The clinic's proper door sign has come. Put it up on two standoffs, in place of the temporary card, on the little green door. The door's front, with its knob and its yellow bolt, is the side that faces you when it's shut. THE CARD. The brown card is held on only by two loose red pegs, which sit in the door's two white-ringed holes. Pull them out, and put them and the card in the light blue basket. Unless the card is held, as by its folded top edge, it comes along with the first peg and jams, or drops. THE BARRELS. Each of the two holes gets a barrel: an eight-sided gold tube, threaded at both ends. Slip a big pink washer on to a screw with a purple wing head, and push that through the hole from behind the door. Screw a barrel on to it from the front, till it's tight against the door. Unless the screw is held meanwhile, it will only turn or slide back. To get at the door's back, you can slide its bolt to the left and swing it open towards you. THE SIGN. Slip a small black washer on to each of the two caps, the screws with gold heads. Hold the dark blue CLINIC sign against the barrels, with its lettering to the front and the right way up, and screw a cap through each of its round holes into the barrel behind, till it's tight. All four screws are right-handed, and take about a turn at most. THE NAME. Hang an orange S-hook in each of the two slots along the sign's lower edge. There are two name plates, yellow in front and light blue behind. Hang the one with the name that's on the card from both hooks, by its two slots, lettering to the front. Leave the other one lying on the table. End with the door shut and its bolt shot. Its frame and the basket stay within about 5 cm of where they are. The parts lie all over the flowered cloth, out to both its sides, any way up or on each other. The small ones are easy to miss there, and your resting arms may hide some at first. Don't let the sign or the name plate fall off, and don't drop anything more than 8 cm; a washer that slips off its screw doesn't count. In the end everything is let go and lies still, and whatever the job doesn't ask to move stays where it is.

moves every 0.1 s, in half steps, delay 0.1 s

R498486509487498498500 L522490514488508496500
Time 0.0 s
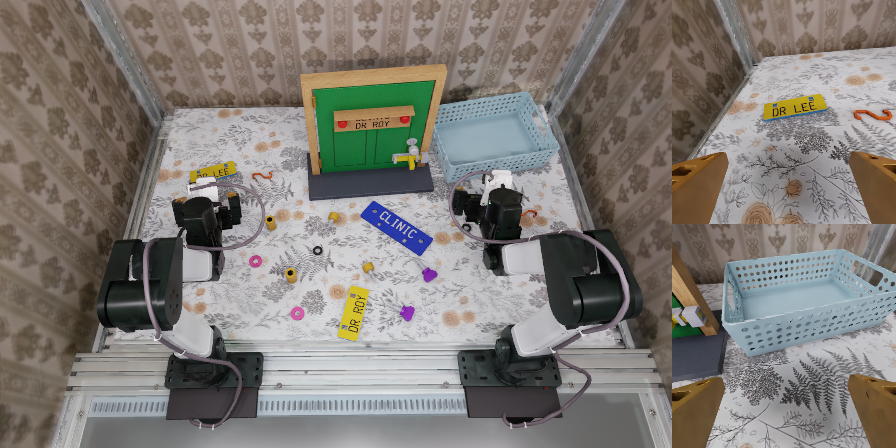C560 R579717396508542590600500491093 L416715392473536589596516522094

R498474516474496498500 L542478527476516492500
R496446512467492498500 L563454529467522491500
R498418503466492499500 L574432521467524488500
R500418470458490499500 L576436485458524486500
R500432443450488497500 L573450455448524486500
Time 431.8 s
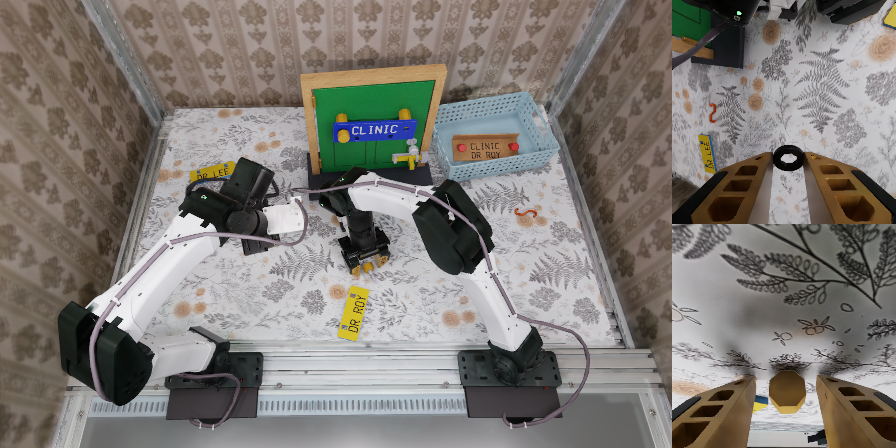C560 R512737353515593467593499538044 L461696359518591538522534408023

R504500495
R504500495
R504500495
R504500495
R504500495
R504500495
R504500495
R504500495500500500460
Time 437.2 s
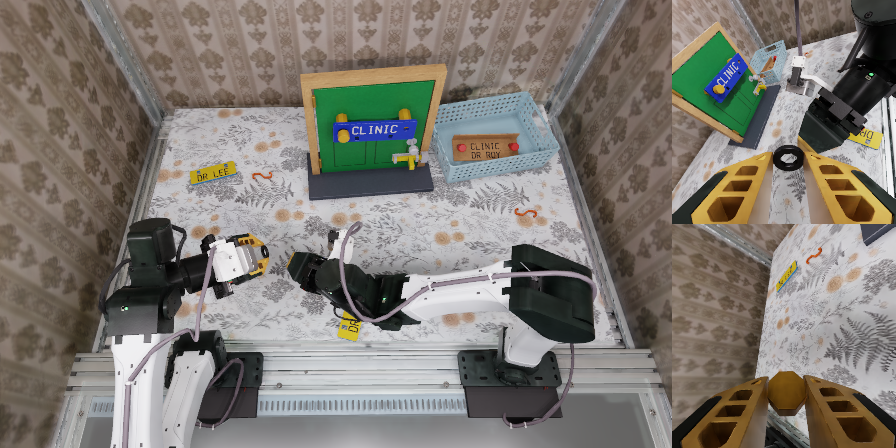C560 R473698342432540561558581511024 L463671334579537549534541415023

R514350481500514584490 L521476458522518481490
R521344478496512589490 L523474455523520482490
R526340479495512591490 L525476456522520481490
R522360491495510576490 L521482466515518486490
R523368492495510574490 L523488470514518488490
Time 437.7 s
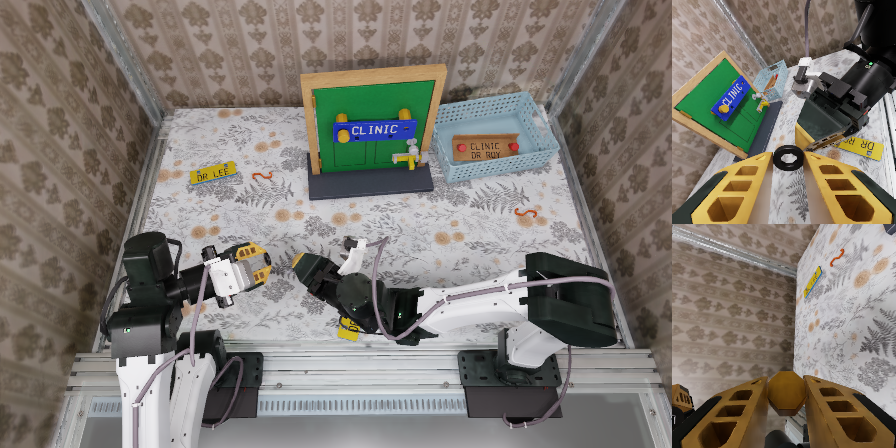C560 R476688337426521564533594507024 L465668329583526549532548419023

R528376493493508570490 L525490474513516492490
R531382488493506567490 L526494472513516492490
R526388492496504559490 L517494480512510494490
R524392495495504556490 L511490498508502493490
R524400495495504554490 L509490504506498492490
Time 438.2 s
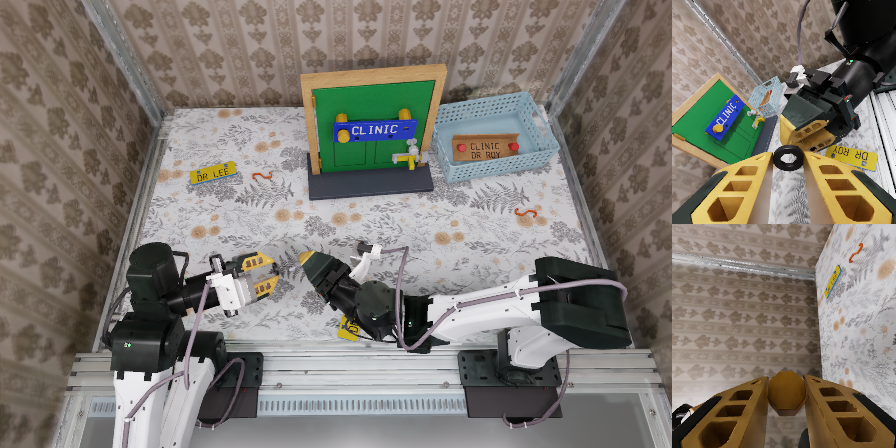C560 R479681335426508567514599504024 L469667325588520543527552419023

R525404494495502551490 L510486503506500492490
R528404493495502551490 L509486504507498490490
R526404495495502551490 L508484506507496490490
R526406495496502549490 L510486503507498490490
R525408494497502548490 L508484503509496492490
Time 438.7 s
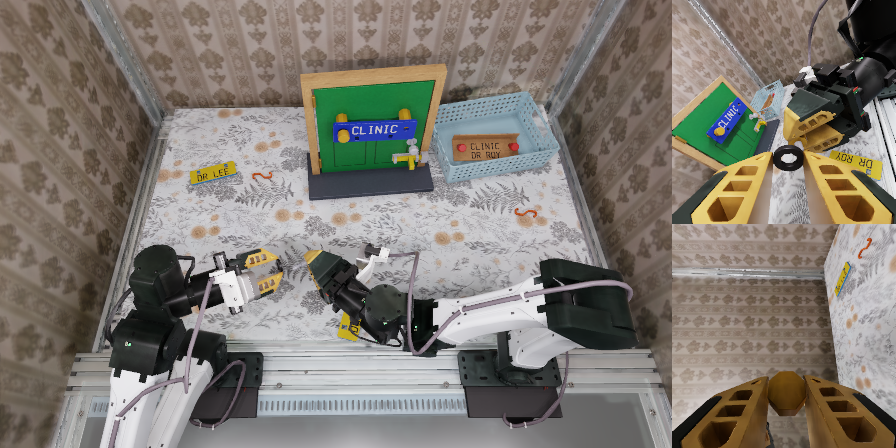C560 R481677334426502568504600501024 L471666326589517542529551419023

R522414497498500543490 L505486504508496493490
R518418499497500540490 L500490503506496495490
R517420500498500536490 L499492502506496495490
R516422499499500534490 L498494499507500498490
R514424501498500533490 L501494496507500498490
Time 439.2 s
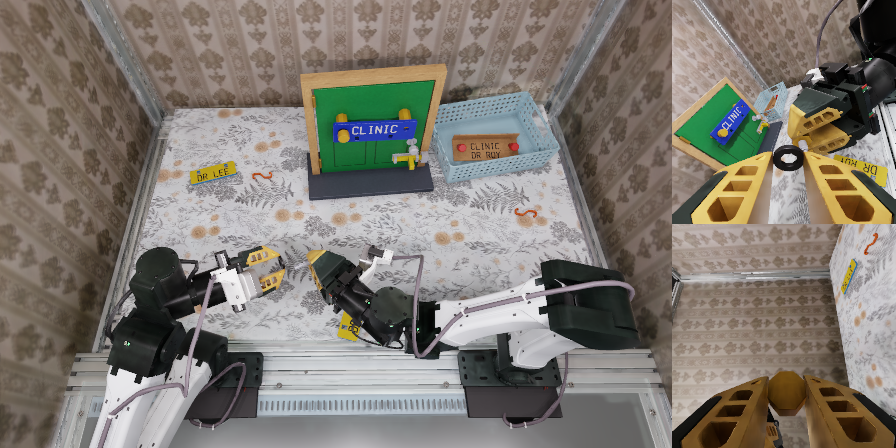C560 R482676333427499568498600500024 L472665327588515545532551420023

R514426501498500533490 L502494494507502498490
R513432500500500530490 L502496497
R507450500500500523490
R502470501500500513490
R500484500500500507490
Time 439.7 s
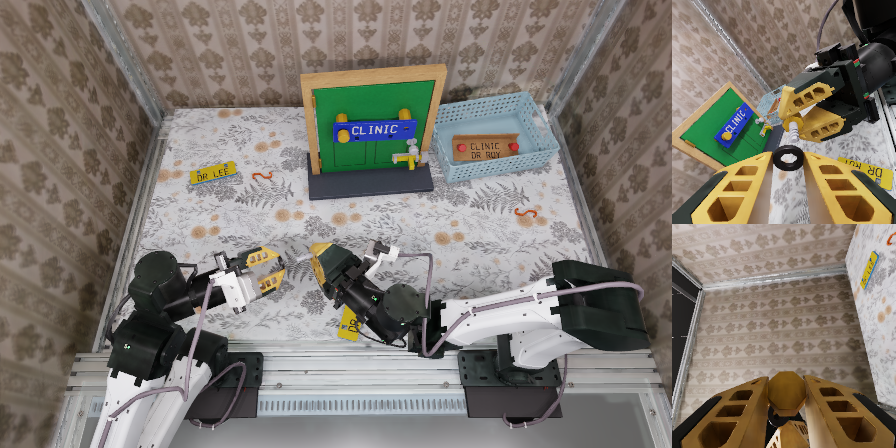C560 R484668333427490568486599500024 L472664326589512545532553422023

R497490500
R497492500
R497494500
R497494500
R497496500
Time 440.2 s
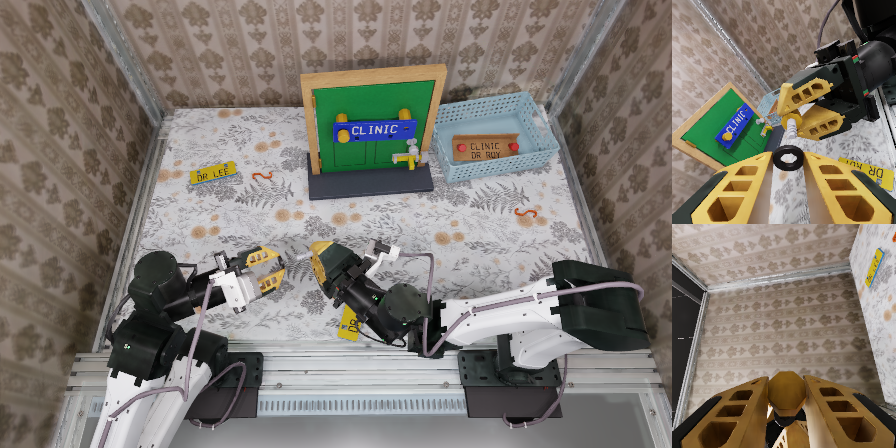C560 R484666333428488568484599499024 L472664326589512545532553422023

hold
hold
L506502499
L509504502
L512504504
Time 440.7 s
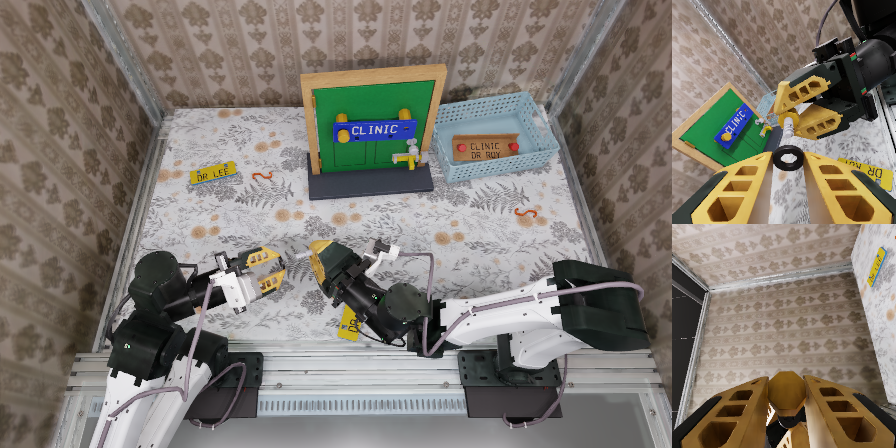C560 R484666333428488568483599499024 L472664326589512544532553422023

L510502513
L506500515500492500490
L503500520500490500490
L500500520498490499490
L501500518500492500490
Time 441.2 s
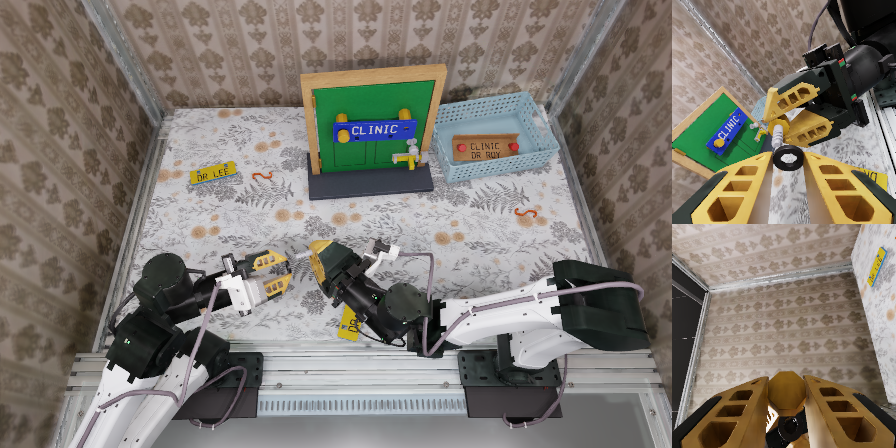C560 R484666333428488568483599499024 L475665325590512541530553420023

L501500516
L503500512
L503500512
L505502514
L503502512
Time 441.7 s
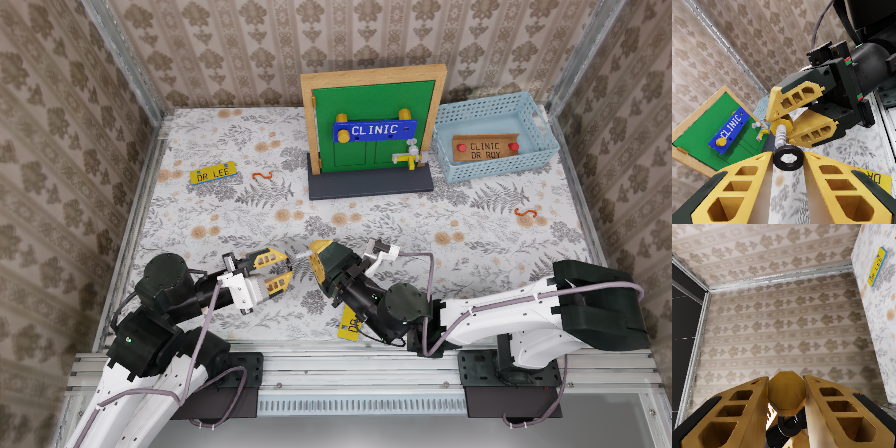C560 R484666333428488568483599499024 L475665326590511543531553421023

L502502511
L502500511
L500498510
L501500508
L499498504
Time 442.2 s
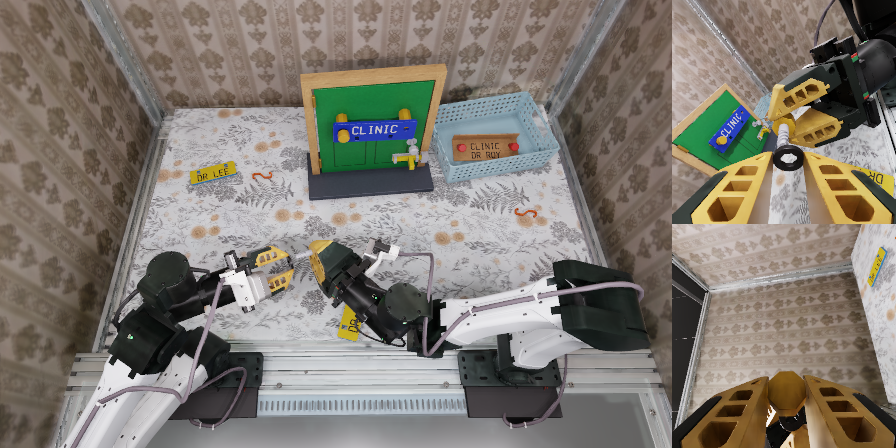C560 R484666333428488568483599499024 L476666327589512544531553421023

hold
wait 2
L502496501
L502494501
L502492501
L502488501
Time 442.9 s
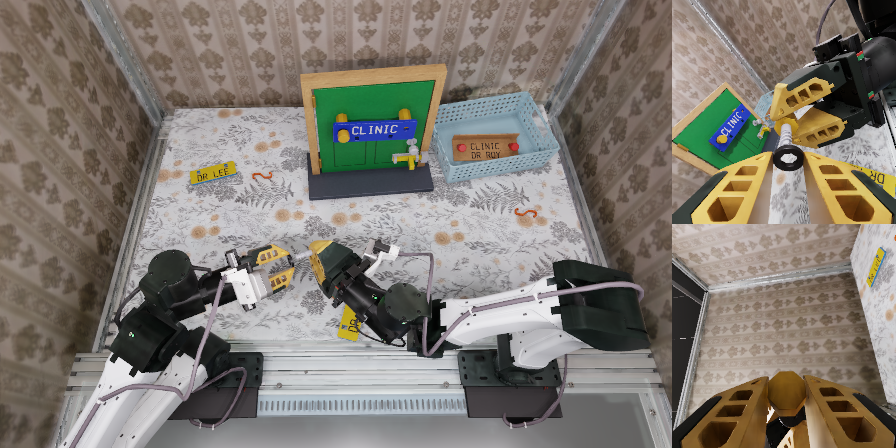C560 R484666333428488568483599499024 L476666328589513544532552421023

L500486500
L501486498
L500484497
L498484496
L498484496
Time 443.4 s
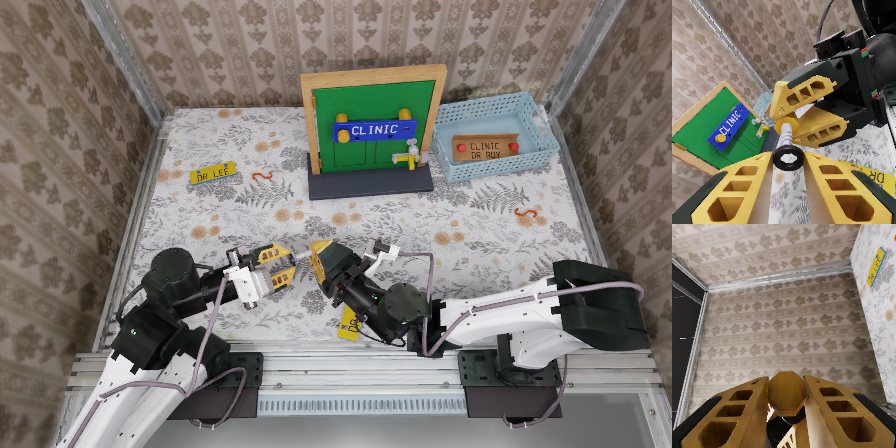C560 R484666333428488568483599499024 L476666328589514544531552421023

L498484496
L498484496
L498486496
L498488496
L500494497
hold
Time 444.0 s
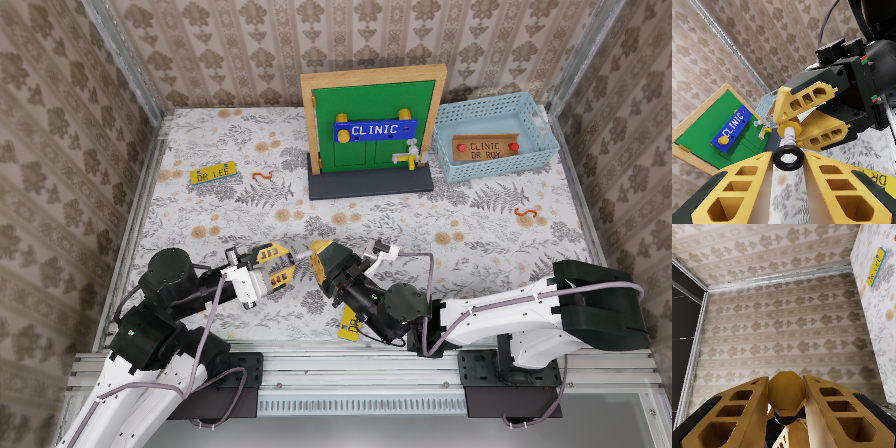C560 R484666333428488568483599499024 L476665328589512544532553421023

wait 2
L500500500
L502502501
L503502502
L503502502
L505504504
L505504506
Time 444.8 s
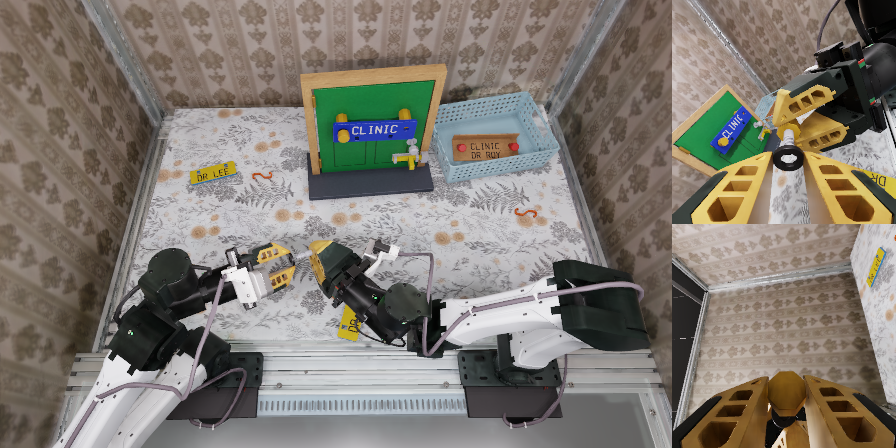C560 R484666333428488568483599499024 L476664328589512544532553421023

L504506505
L502508507
L502508507
L504510505
L504510505
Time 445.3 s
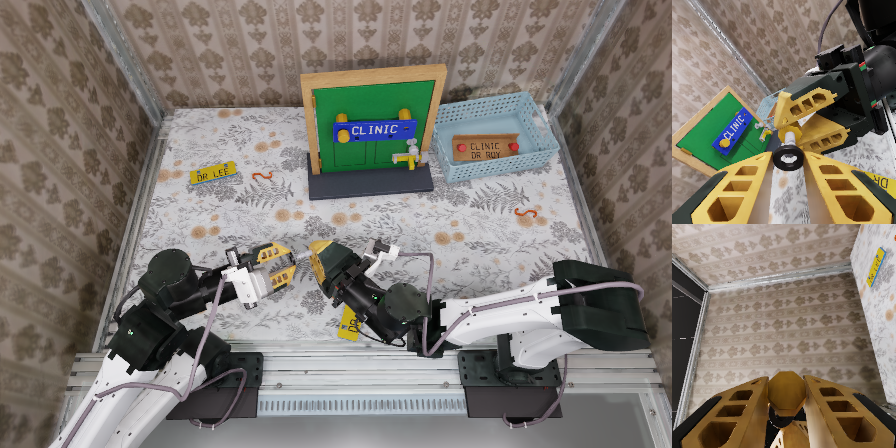C560 R484666333428488568483599499024 L477664328589511544532553422023

L502510504
L502510504
L502510504
L500510503
L500510503
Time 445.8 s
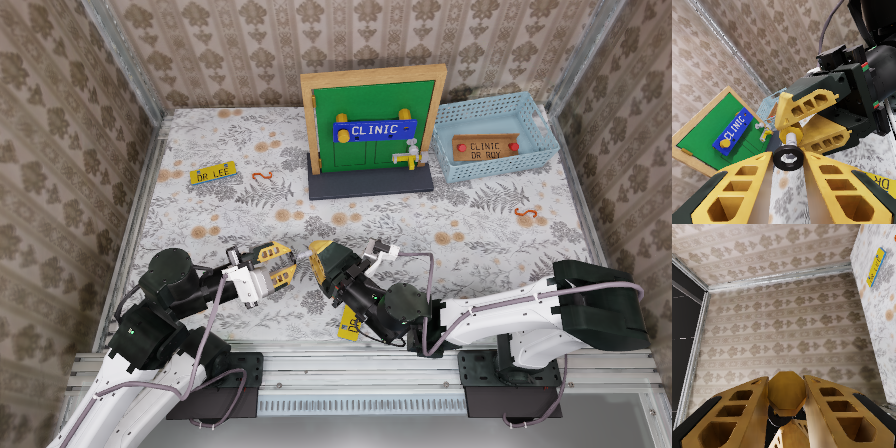C560 R484666333428488568483599499024 L477664328589511544532553422023

L502510501
L500506500
hold
hold
hold
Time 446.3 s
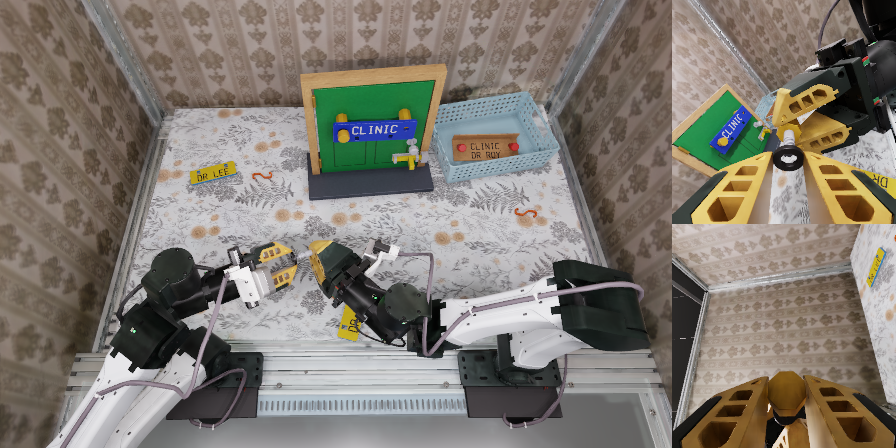C560 R484666333428488568483599499024 L477665328589512544532553421023

L501500498
L503500500
L504500501
L505500504
L505502504
L504502505
L504502505
L504500505
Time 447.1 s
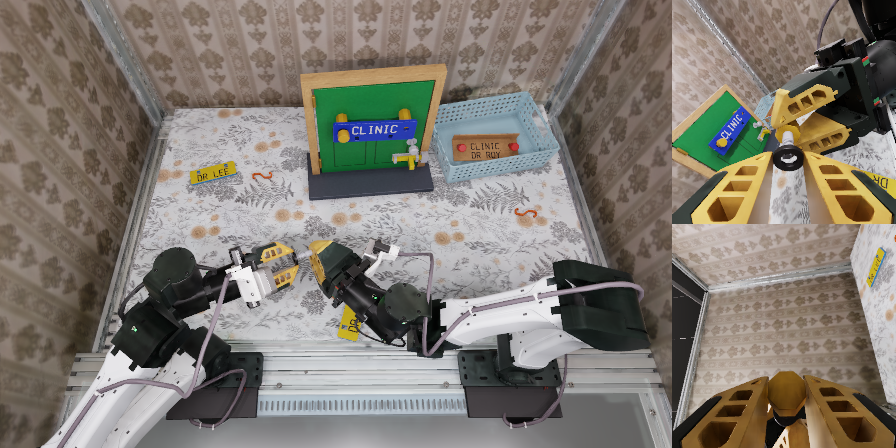C560 R484666333428488568483599499024 L478665328589512544531553421023

L504500505
L502500504
hold
hold
hold
L508500503
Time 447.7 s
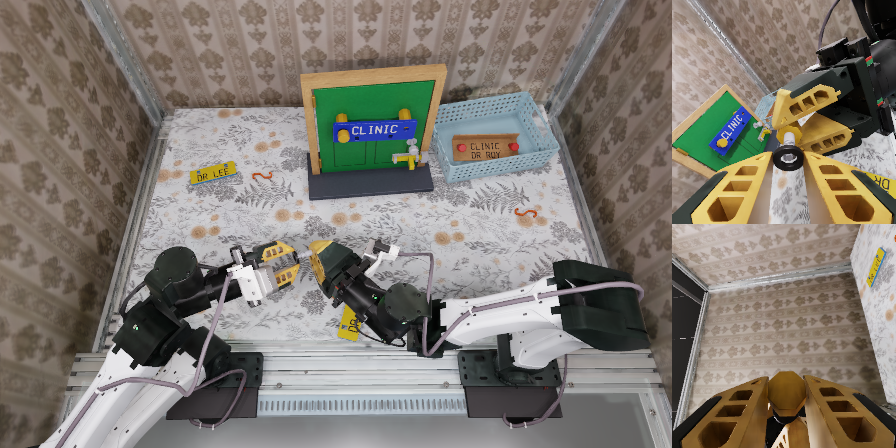C560 R484666333428488568483599499024 L478665329589512544532553421023

L512502504
L515502506
L514500511
L516500509
L514500508500500497490
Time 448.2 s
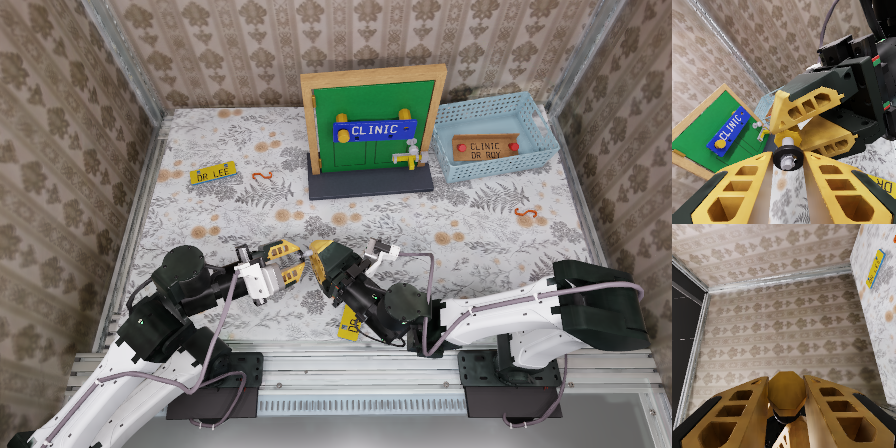C560 R484666333428488569483599499024 L480666330589513544532553421023

L514500508
L514498508
L511498506
L505496504
L500496500
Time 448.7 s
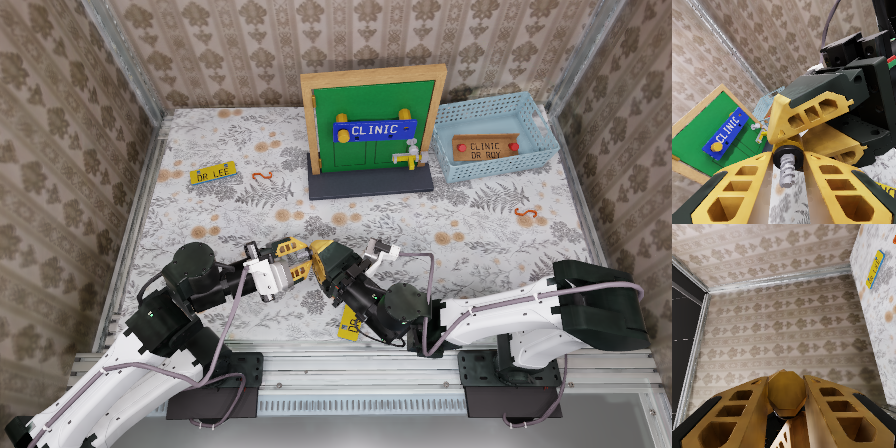C560 R484666333428488569483599499024 L483666331589513544532552421023

L500496497
L500496497
L498496499
L498496499
L498496499
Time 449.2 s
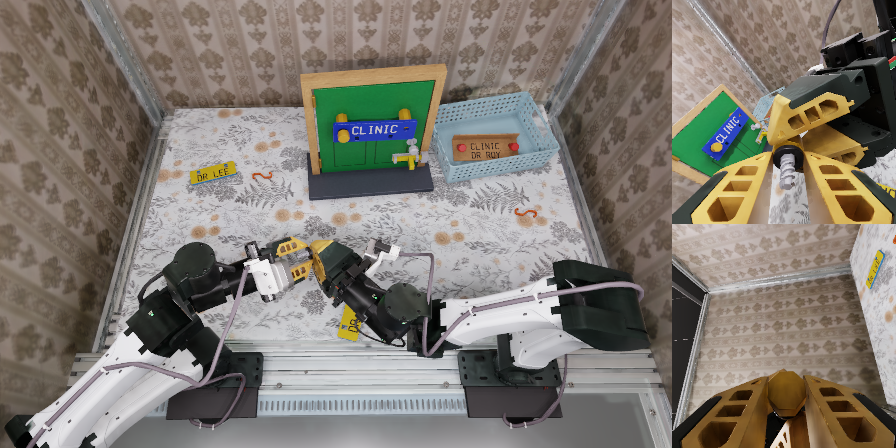C560 R484666333428488569483599499024 L483666331589512544532552421023

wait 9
L501498498500502500514
L501498498500502500507
L501498498500502500505
hold
hold
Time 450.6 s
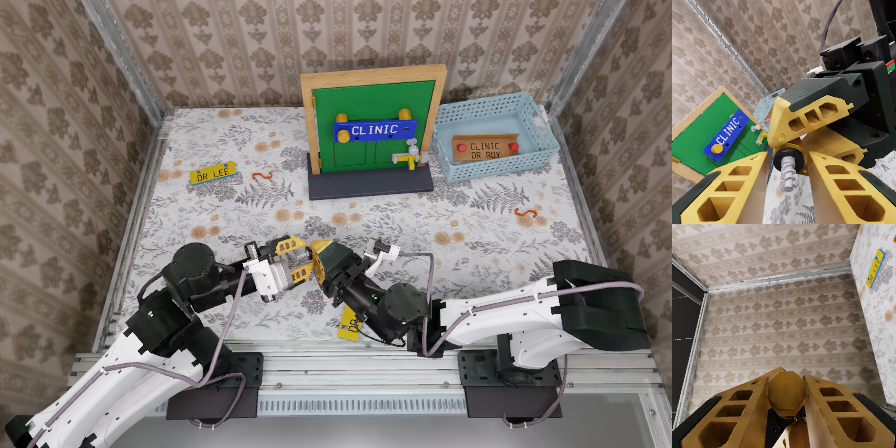C560 R484666333428488569483599499024 L483666331589512544532552421030

hold
hold
L494500498
L490500497
L485500494
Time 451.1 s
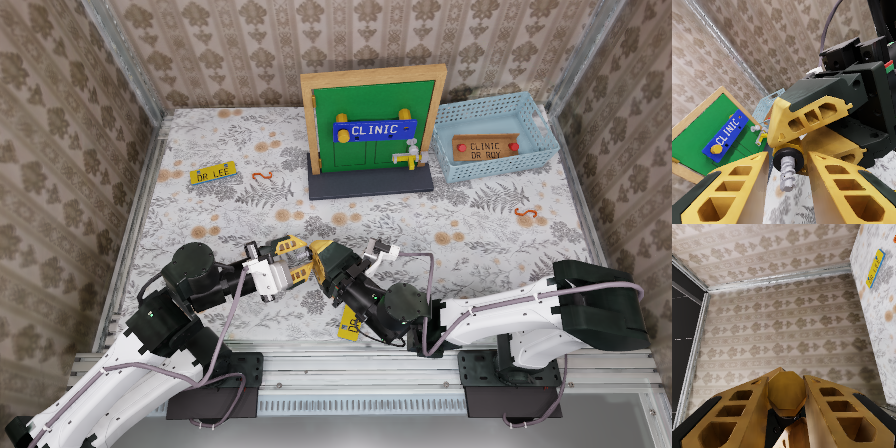C560 R484666333428488569483599499024 L483666331589511543532552421029

L486502492
L492506491
L495508494
L496508495
L496508495
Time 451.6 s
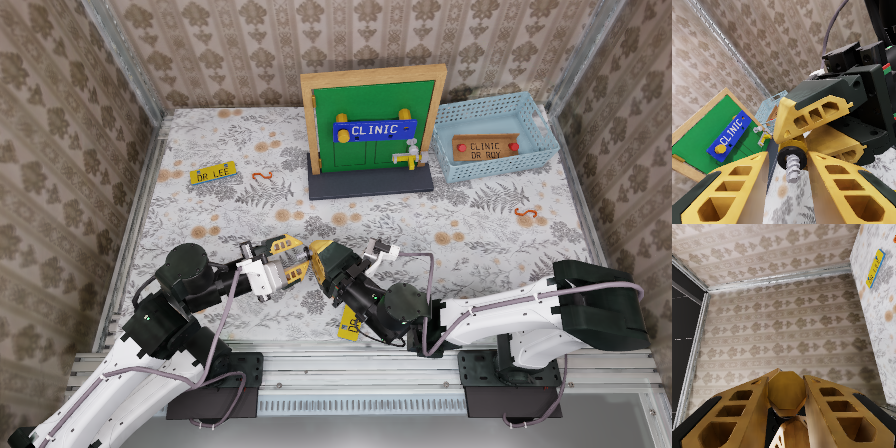C560 R484666333428488569483599499024 L482665331590510543533552421029

L496508495
L498506496
L498504496
hold
L498496499
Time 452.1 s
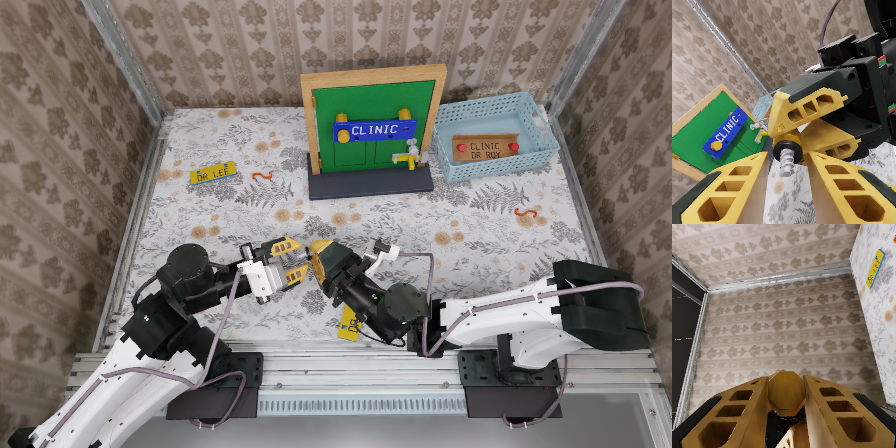C560 R484666333428488569483599499024 L481666330589512543531551420029

L499494502
L499494502
L499492502
L500496503
L500496503
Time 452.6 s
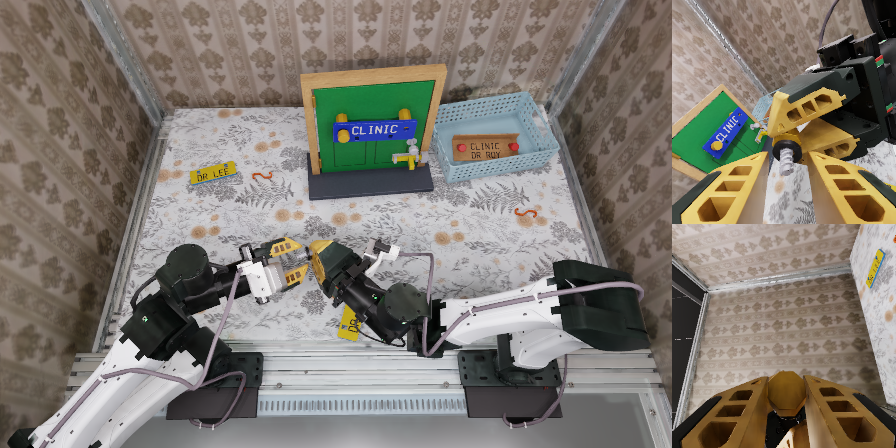C560 R484666333428488569483599499024 L481666330589512543531552420029

hold
L500498503500498500471
L500498503500498500471
L502500501500498500489
L502500501500498500491
